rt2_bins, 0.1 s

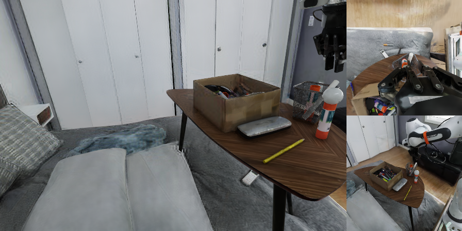R 462 -146 171, -4 -19 -98, -99 15 2, 28. Camera 35 478 319, 87 -26 -42, -31 -95 -5

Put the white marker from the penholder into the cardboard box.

0 128 128 128 128 128 128 174
